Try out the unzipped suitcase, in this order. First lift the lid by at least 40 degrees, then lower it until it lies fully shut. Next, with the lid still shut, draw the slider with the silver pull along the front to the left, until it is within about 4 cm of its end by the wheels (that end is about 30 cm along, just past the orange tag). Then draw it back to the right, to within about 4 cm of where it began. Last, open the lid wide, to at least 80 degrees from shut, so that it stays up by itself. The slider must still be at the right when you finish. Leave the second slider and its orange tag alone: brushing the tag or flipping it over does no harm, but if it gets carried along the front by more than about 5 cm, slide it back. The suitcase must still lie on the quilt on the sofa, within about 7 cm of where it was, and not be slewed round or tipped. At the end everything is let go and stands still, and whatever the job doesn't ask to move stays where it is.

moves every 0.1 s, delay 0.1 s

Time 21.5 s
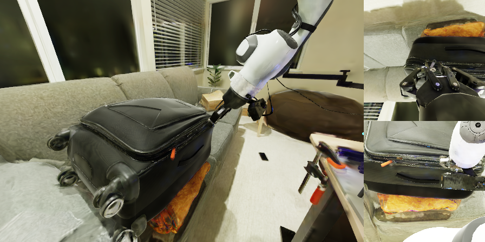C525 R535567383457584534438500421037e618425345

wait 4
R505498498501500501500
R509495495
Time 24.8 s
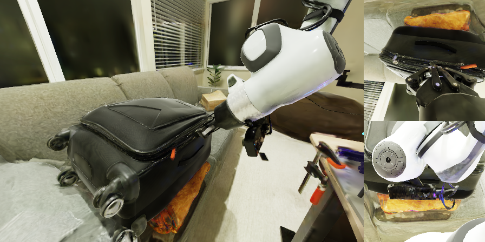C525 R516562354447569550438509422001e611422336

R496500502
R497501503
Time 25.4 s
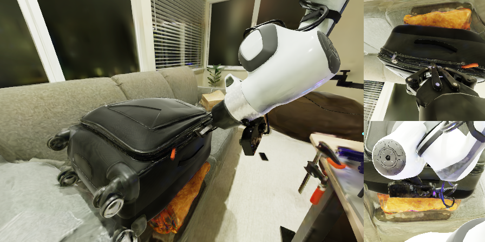C525 R515562354447569550438509422001e611423337

hold
R500496501
R499492502
R499484503
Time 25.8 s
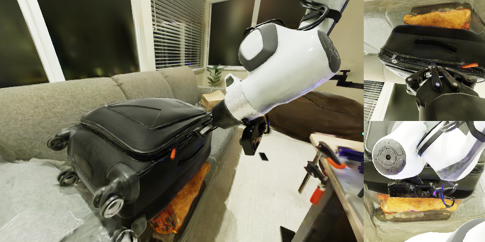C525 R515562354447569550438509422001e611422336

R498477504502500501500
R497468506504501503500
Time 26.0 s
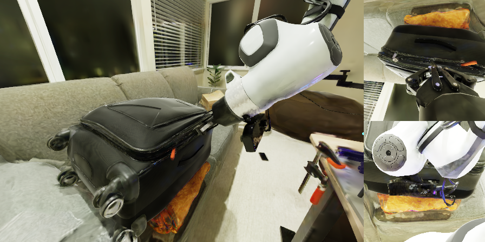C525 R515560354448570549438509422001e612421335

R496462507505502504500
R496454507505502505500
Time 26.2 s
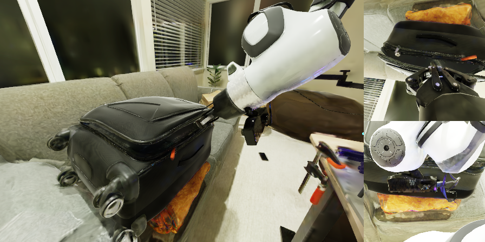C525 R515553355446567552438510422001e614417327

R496449508505502506500
R492446511506502506500
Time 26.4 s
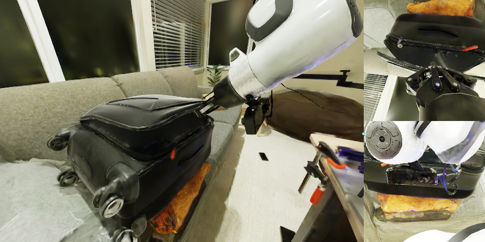C525 R514544357445563555436511424001e617414318

R490448513506503506500
R485450516505503506500
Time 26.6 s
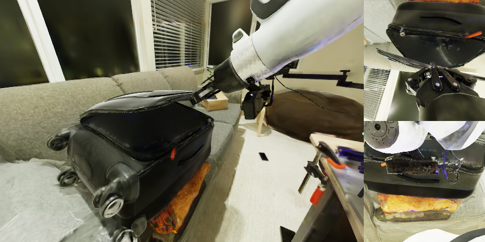C525 R512533359443558559435512425001e620411308

R483451517505502506500
R478450521505502507500
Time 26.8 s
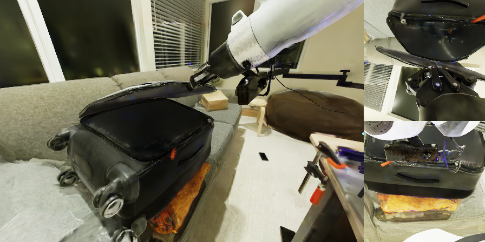C525 R510525362442554561433512427001e622410302

R476449524506503507500
R471451527504502504500
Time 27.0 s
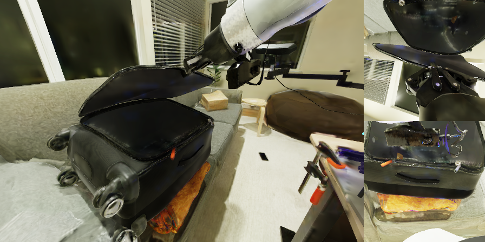C525 R506515366440548564431511428001e623410299

R468455529
R463460532
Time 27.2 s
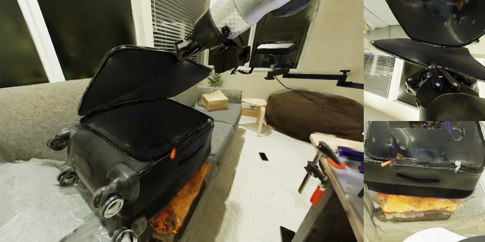C525 R499502373440543567430512430001e622410301

R460463533
R458469533
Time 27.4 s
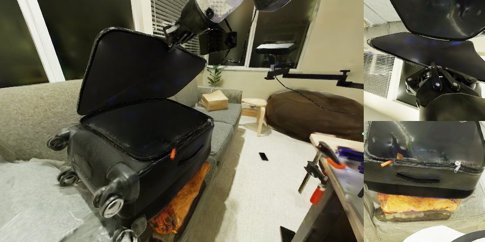C525 R493496378440544567430511430001e622410306

R457471533
R457477533
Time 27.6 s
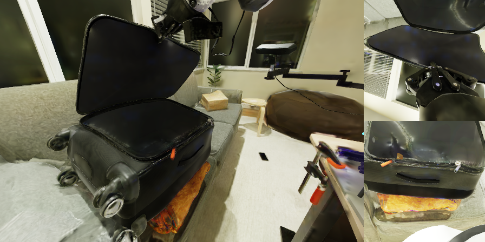C525 R485489385440544567430511430001e620412315

R457481532
R461487528e477521531
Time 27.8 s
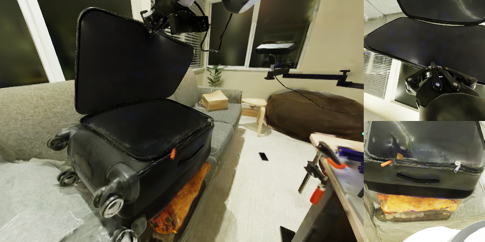C525 R474483395440544567430511430001e616417328

R465490524e476521524
R473492516
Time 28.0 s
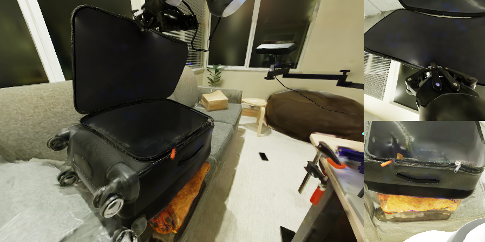C525 R467482401440544567430511430001e612421335

R479494514
R489498507
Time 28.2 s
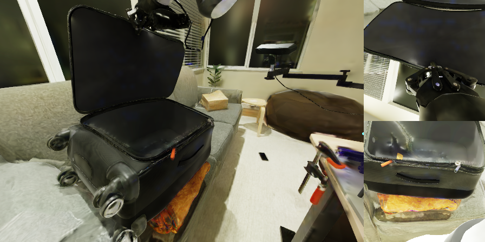C525 R462480404440544567430511430001e608425338

R495498501
R499498497
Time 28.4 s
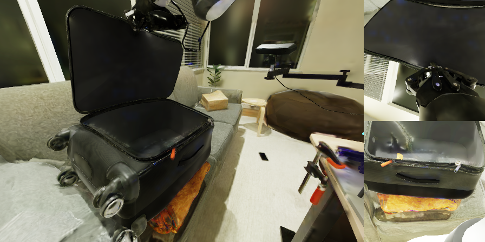C525 R460481406440544567430511430001e607426340

R500498498
R500498498
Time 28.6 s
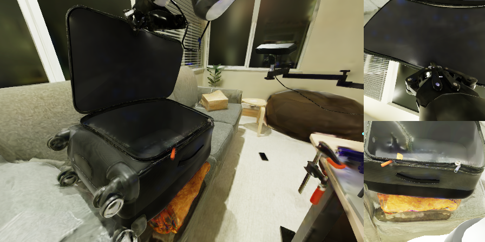C525 R460480406440544567430511430001e607426340

R500498498
R500499498
hold
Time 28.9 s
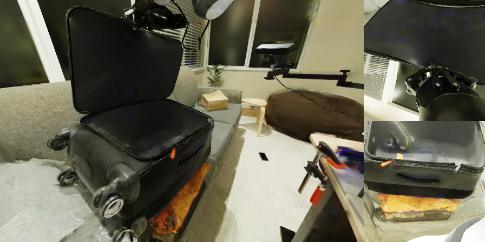C525 R460480405440544567430511430001e607426340

hold
hold
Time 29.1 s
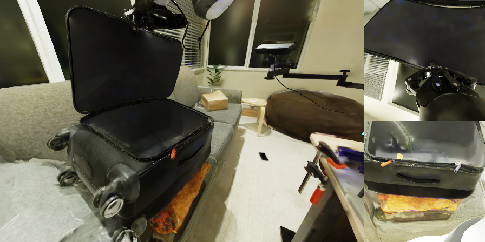C525 R460480405440544567430511430001e607426339

hold
R510497494500500500540
R520494488500500500540
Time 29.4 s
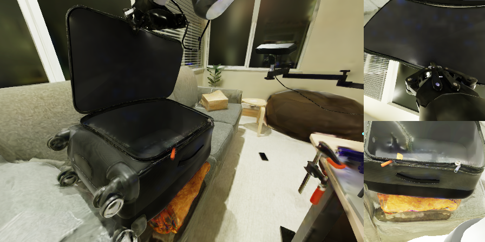C525 R461480405440544567430511430002e608425339

R537488479500500500540
R545486474500500500540
